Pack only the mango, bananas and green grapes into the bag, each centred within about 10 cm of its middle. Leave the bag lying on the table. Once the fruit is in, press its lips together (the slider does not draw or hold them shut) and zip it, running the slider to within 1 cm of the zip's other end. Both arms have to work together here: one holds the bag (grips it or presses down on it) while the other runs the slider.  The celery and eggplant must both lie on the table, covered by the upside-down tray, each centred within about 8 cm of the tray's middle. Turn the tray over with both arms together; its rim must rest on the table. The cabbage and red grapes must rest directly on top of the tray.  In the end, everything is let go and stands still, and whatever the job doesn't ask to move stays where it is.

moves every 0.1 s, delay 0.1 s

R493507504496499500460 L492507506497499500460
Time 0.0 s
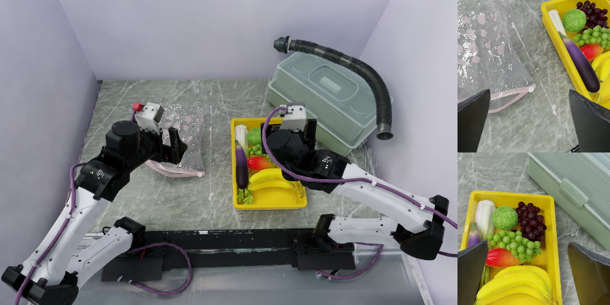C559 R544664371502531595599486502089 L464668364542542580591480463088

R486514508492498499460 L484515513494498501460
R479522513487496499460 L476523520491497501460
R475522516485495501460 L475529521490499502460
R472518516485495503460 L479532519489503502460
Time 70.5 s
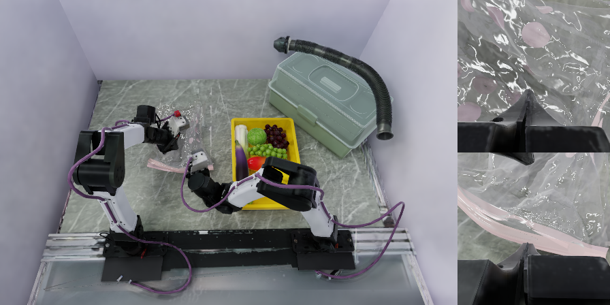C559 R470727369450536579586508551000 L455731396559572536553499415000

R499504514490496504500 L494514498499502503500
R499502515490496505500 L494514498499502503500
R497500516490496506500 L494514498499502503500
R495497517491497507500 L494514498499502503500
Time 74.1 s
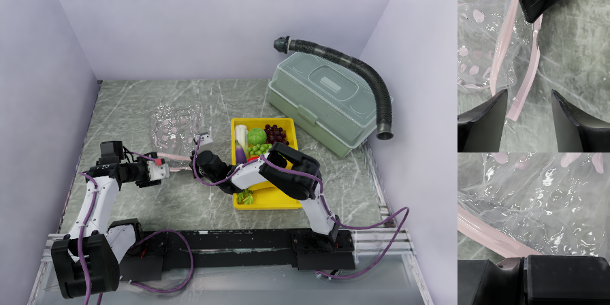C559 R468730378439543566579529554000 L447712362564562546519545413050

R507510498499501496500 L504489508507501498500
R507510498499501496500 L503489507506501498500
R507510498499501496500 L503489506505501498500
R507510498499501496500 L502488506505501498500
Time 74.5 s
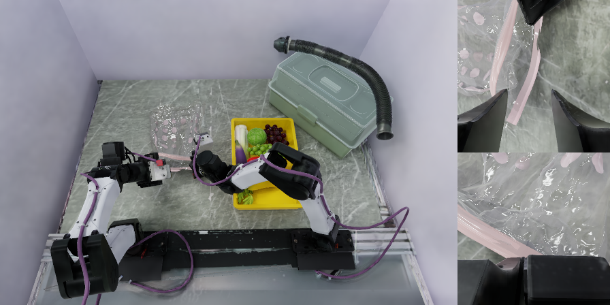C559 R468730378439543566579529554000 L447712362564561547519546413050

R507510498499501496500 L502488506505501498500
R507510498499501496500 L502488505505501498500
R507510498499501496500 L502489504505501498500
R507510498499501496500 L502491504504501498500
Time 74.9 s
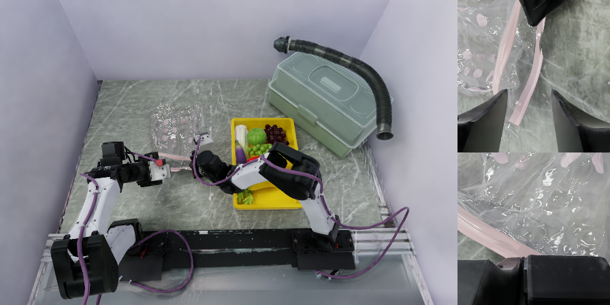C559 R468730378439543566579529554000 L447711363565559548519548414050

R507510498499501496500 L501494503
R507510498499501496500 L501497502
R507510498499501496500 L500498501
R507510498499501496500 L499499501
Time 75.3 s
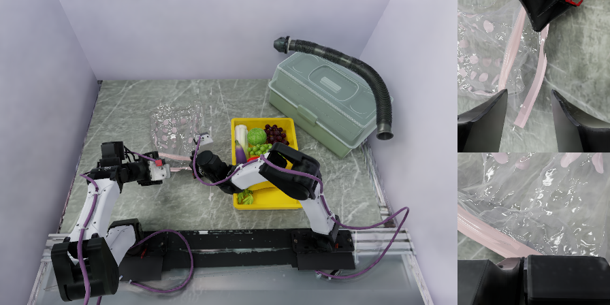C559 R468730378439543566579529554000 L448709363566557548519550415050

R507510498499501496500 L499499501
R507510498499501496500 L499499501
R507510498499501496500
R507510498499501496500
R507510498499501496500
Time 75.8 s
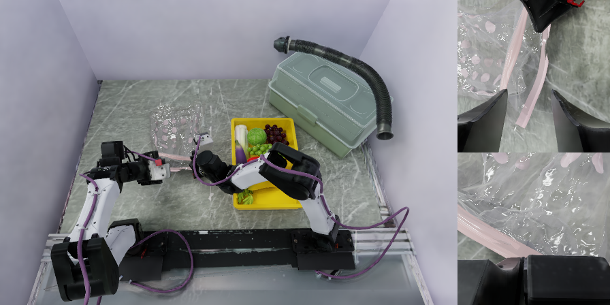C559 R468730378439543566579529554000 L448709364566557549519550416050

R507510498499501496500
R507511498499501496500 L499503506500500501510
R507513498499501496500 L500506513502500501510
R507514498499501496500 L500509518503500501507
R507515498499501496500 L501511519504499502500
R508515498498501495500 L501515517503499502500
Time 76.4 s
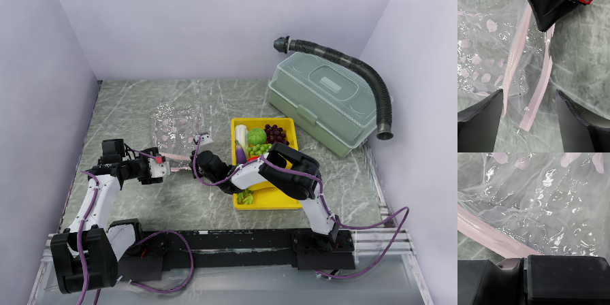C559 R468730378439542567579529554000 L448710368566556550519551416059

R508515497498501495500 L501520514
R509515497498501494500 L499526512
R509515497498501494500 L498527510
R509515497498501494500 L498526510
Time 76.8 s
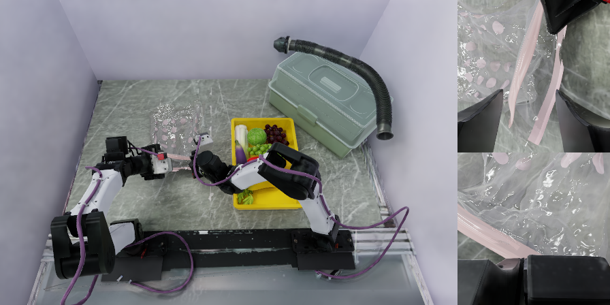C559 R467730378439542567579530554000 L448713372567555550519552417059

R509515497498501494500 L498525510500498503500
R509515497498501494500 L498520506500498503500
R509515497498501494500 L498516502500498503500
R509515497498501494500 L498511498500499503460
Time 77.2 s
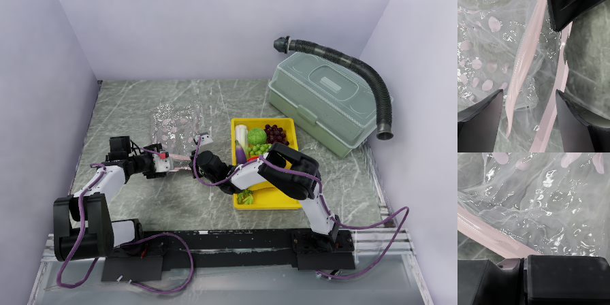C559 R467730378439542567579530554000 L448718376567555550519553417059

R509515497498501494500 L498510496499499503460
R509515497498501494500 L499512494498499503460
R509515497498501494500 L499512494498499503478
R509515497498501494500 L499511494498499502483
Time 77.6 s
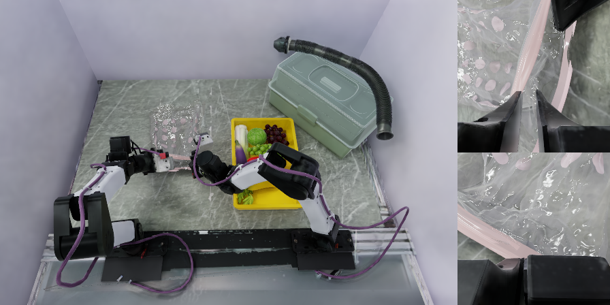C559 R467730378439542567579530554000 L448718376566554551519554418007

R509516496498500494500 L499509494497499502494
R508516495497500494500 L498505497
R508516495497500494500 L498505497
R508515495497500494500 L498504497
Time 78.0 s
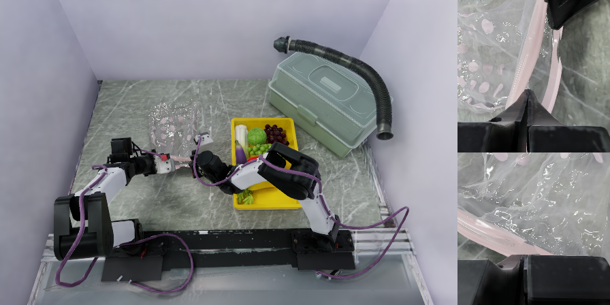C559 R468730379439542567579530553000 L448719376566555551519554418002

R508515496497500494500 L498504497
R508515495498500494500 L498504497
R508515496498500494500 L498504497
R508515496498500494500 L498503497
R508515495498500494500 L499503498
R508515495498500494500 L499502498
R508515495498500494500 L499502498
R509515495498500494500 L499502498
R509515495498500494500 L500499497
R509515495498500494500 L500495496500500500499
R509515496498500494500 L500491496
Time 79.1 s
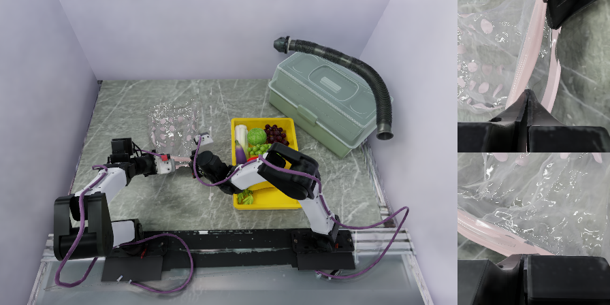C559 R467730378439542567579530554000 L448720375565556551519553417002

R509515496498500494500 L500488496502500500499
R510515497498501493500 L502486497
R511515497498501493500 L504483497503501498499
R512516498498502493500 L505482498503502498499
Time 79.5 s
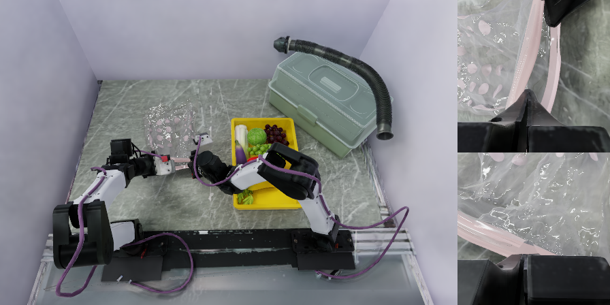C559 R466729378437541566578531555000 L447719373562558552519553418002

R512515499498502493500 L506480498504503497499
R512515499498502493500 L506482500504503497499
R513515500498503493500 L507481501504504497499
R513515500499503493500 L509479501504504496499
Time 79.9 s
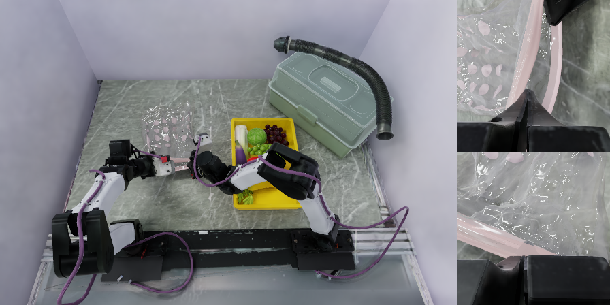C559 R466729377436541565577531555000 L446717372561559553520554418002

R513515501499503493500 L509479501504504496499
R513515501499503493500 L508476502505504496499
R514516501498503493500 L509474502506505496499
R514516501498503492500 L509474503506505496499
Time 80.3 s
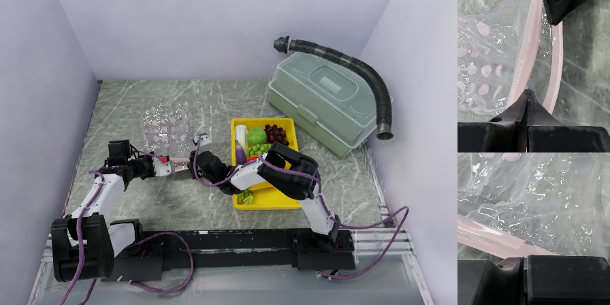C559 R466729377436541565577531556000 L446716371560559554520554418002

R514516501498503492500 L509476504506505496499
R514515501498503493500 L509478504506505496499
R514515502499503493500 L509480504505506496499
R514515501499503493500 L509480505505506496499
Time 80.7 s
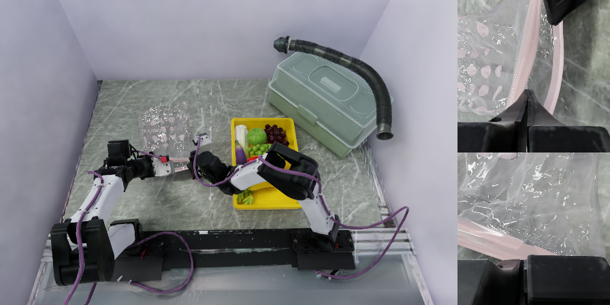C559 R466729377436541565577531556000 L446715371560559554520554418002

R514515501499503493500 L510480505506506496499
R514516501498503493500 L510480506506506496499
R514516501498503492500 L510480505506506496499
R514516501498503492500 L509481505506505496499
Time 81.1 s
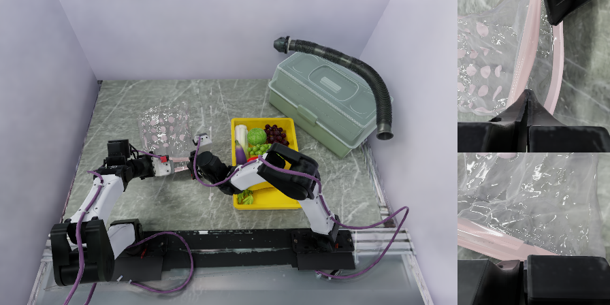C559 R466729377436541565577531556000 L446714371560560554520553418002

R514516501499503493500 L509483505506505496499
R514515502499503493500 L509485505506505496499
R514515501499503493500 L509486505506505496499
R514516501498503492500 L509487504506505496499
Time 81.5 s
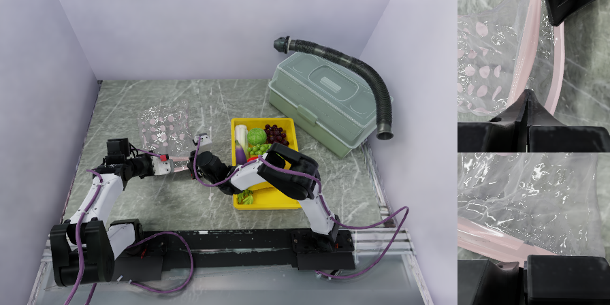C559 R466729377436541565577531556000 L446713371560560553520553418002

R514516501498503492500 L509488504506505496499
R514516501498503492500 L508489504505505496499
R514516501498503493500 L508491504505504496499
R513516500498502493500 L507492503504504497499
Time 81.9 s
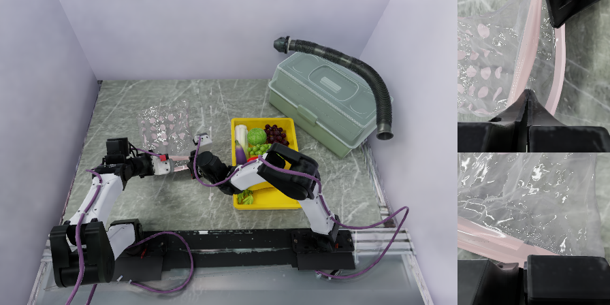C559 R466729377437541566577531555000 L447712371561558554520555419002

R513516499498502493500 L506495502503503498499
R512517498497501493500 L503497501
R511517497497500493500 L502499501
R511518496497500493500
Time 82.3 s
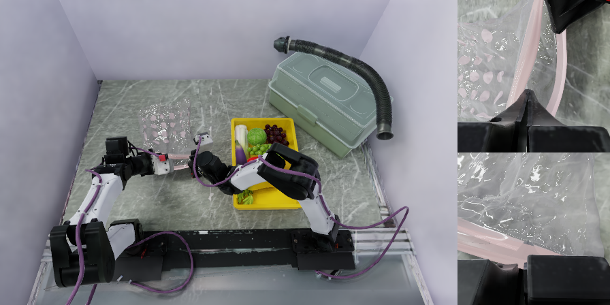C559 R467729378438540568579531554000 L448710372564555554518557420002

R511518496497500493500
R511518496496499493500
R510518495496499493500 L499502500
R510518495496499493500 L499502500
R511518496497499493500 L499502500
R511519496497499493500 L499500500498499500499
R510521496497499493500 L498498499497499500499
R511521495496499493500 L498496499496499500499
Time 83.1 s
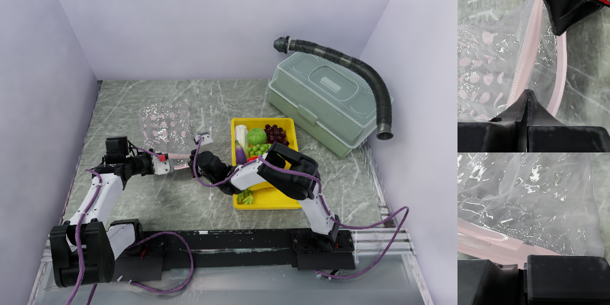C559 R467728379439539569579530553000 L449709372565554554518558420002

R511522495496499492500 L498495498494498500499
R511522495496499492500 L497497497493498500499
R512523494496499492500 L496498497493497500499
R512524494496499491500 L495501496493497500499
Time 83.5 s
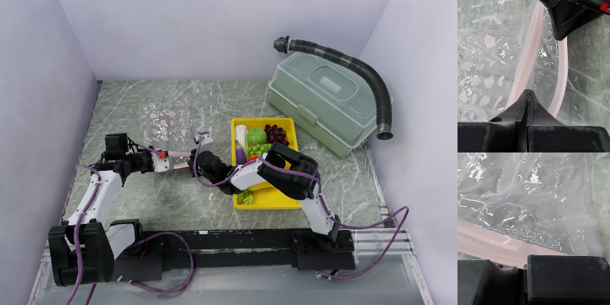C559 R466728379438538569579531553000 L449706373566554552517557419002

R512524494496499491500 L495503496494497500499
R513517493495499491500 L495504496494497500499
R513509492495499491500 L494506497495497500499
R513501491495499491500 L494506497495497501499
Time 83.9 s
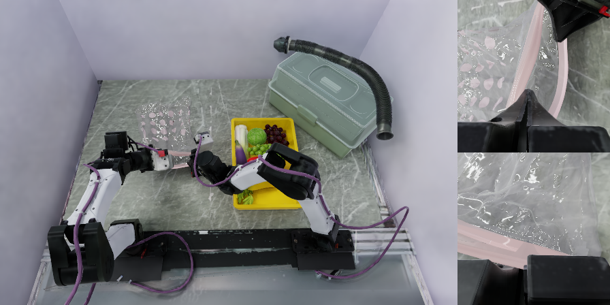C559 R466728379438538569579531553000 L450706373566554551517556419001

R514494490496499491500 L494506497495497501499
R515486484497498491500 L493507497495496501499
R515479478499497491500 L493508497495496502499
R516471469501495491500 L493509497496496502499
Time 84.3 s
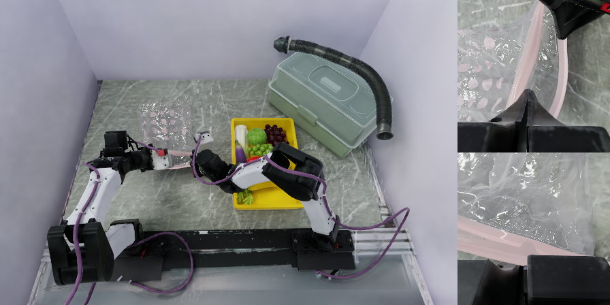C559 R470728378441545567581527552000 L451705372568553550517555418002

R516461463505493492500 L492509499496496503499
R510458465506493495500 L492508500497496503499
R510447477507493498500 L492508500497496503499
R513439492508494501500 L493507500498496503499
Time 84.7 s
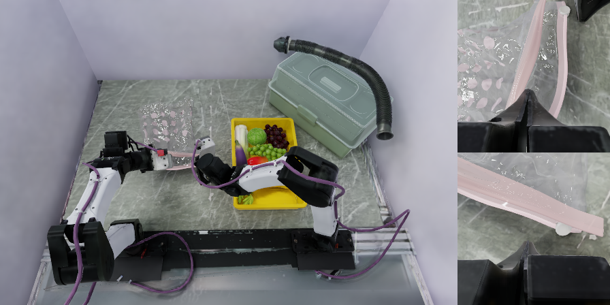C559 R476725368444554563581518556000 L451705372569554549517554417002

R517437500507495501500 L493507500498496503499
R518435506506493503500 L494506500499497503499
R519436512505493503500 L496505500499497502499
R519437516504492503500 L497504500
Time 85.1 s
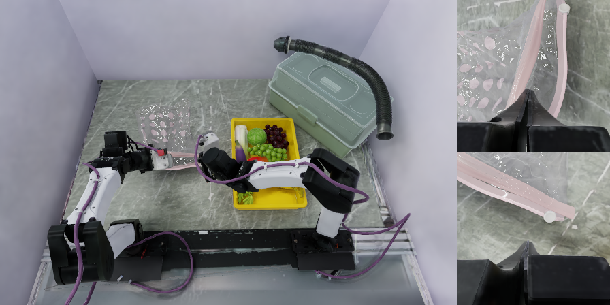C559 R482715368444556561579513560000 L449706372567555550518553417002

R511442512504493504500 L498504499
R503441519504491507500 L500503499
R500442527504491509500 L501502499
R502443535503490510500
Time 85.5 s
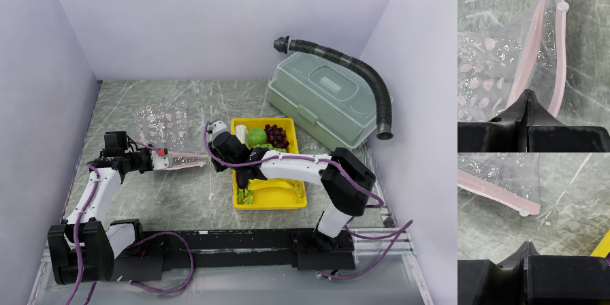C559 R490708374445562556577512562000 L448707372565557551519552417002

R499446530505492510500
R493455530505491511500 L503498498501498500499
R488464531504491511500 L505498497501496500499
R487470540503491511500 L506497497501493500499
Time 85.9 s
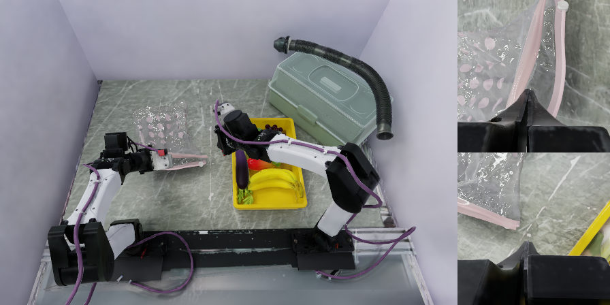C559 R493703384442562552575517564000 L448707371564557552521552417002

R488471538504493510500 L506497499500494500499
R488470538504492511500 L506497500500491499499
R486467537505491512500 L507496500500488499499
R485465544505491513500 L508496499501485499499
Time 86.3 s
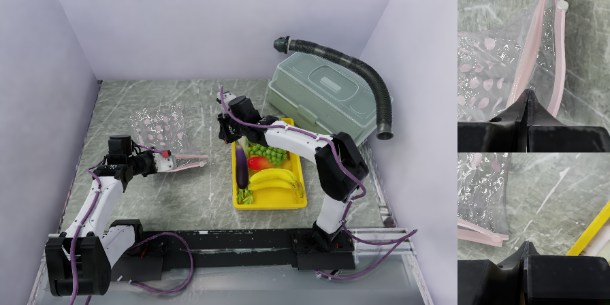C559 R494705396440564547574523564000 L451707369560558556526552419002

R487466539506492512500 L506495500501486499499
R485470538505492511500 L504496503501484499499
R480473537505491511500 L503496505501483499499
R475474543505491511500 L505496504501482499499
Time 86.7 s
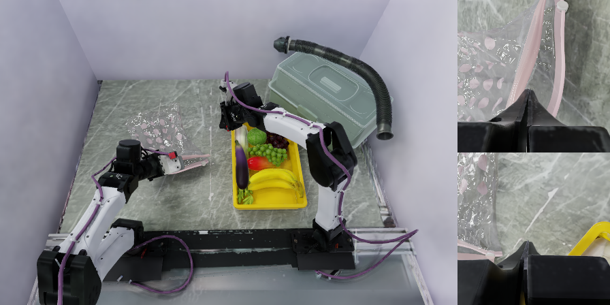C559 R494706408436564543571530563000 L454707368552558562535552422002

R478474534506492510500 L503496504501485499499
R475480529505494510500 L501496505502483499499
R468483524505494510500 L501497506502482499499
R458484528506495511500 L503498506502481499499
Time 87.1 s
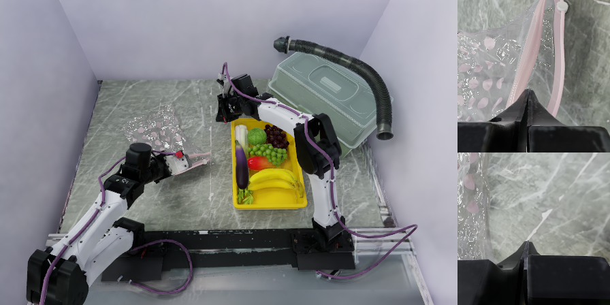C559 R490710418433563538569535564000 L456708367544559568544552427002

R463483523506496510500 L501497506502484499499
R462485519505496510500 L498497507502485499499
R461481515505496510500 L497497507502487499499
R456476517506496511500 L499497507503489499499
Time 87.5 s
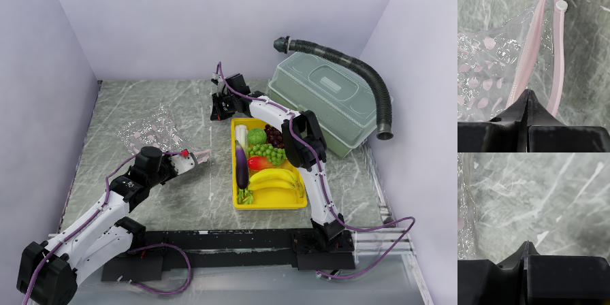C559 R485717424432564536568538563000 L457708367537559572551552431002

R458477513506496510500 L501497506503492500499
R462477508505496509500 L501497506503493500499
R467474506505497509500 L500497506502495500499
R470471506506497509500 L500497505502496499499
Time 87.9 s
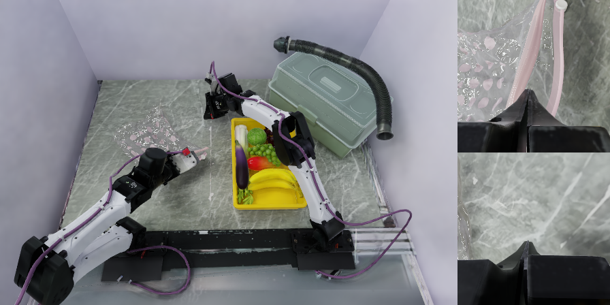C559 R477722428430563534567541562000 L457708367532558575556552436002

R472469506507497509500 L500496505502498499499
R472468506507497509500 L501496505
R472468505507496509500 L502496504
R472468504507496509500 L503496504
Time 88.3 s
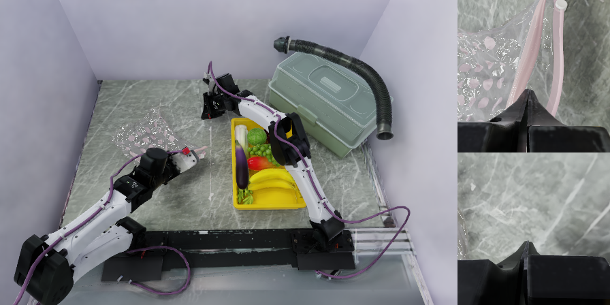C559 R475724429430563533567542561000 L457708367530558576557552437002

R472469504507496509500 L502496503
R474467503508496508500 L502496502
R476465502508496508500 L502496501
R478464500508497508500 L502497501
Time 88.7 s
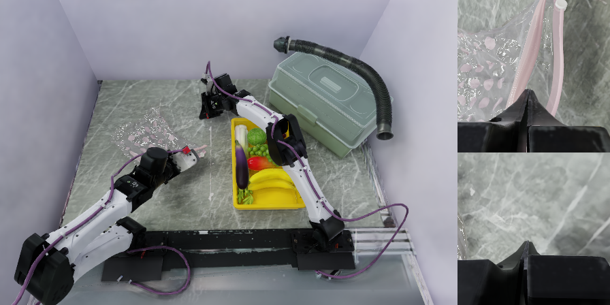C559 R473726430430563532566543561000 L457708368530557576558553438002

R479462501509497508500 L502498501
R479462501509497508500 L501498500
R479462502509497508500 L501498500
R480462502509497508500
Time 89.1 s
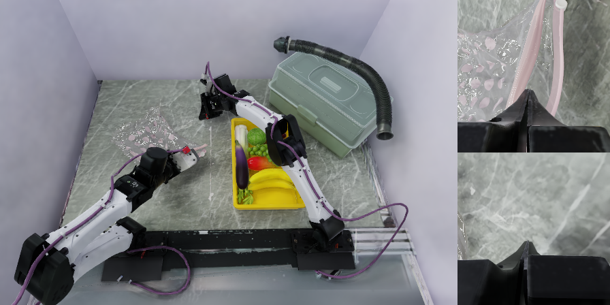C559 R472726429429563532566543561000 L457708368530557577558553438002

R484464505509498508500
R491469507507499507500
R497475507505500505500
R501478506504500503500
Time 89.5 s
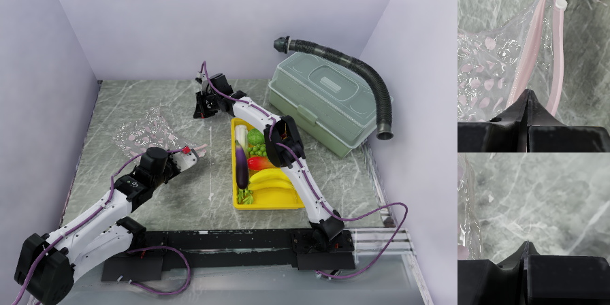C559 R467721429425558532562544565000 L457708368530557577558553438002

R502482505503501502500
R503488504
R503496502
R503504501
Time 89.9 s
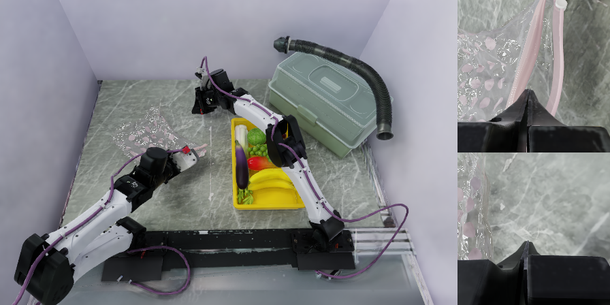C559 R466714430423554535560543567000 L457708368530557577558553438002

R503510499
R503511499
R503511499
R503511499
R503511499
R503511499
R503511499
R503510499
R503510499
R502510499
R502510499
R502509499
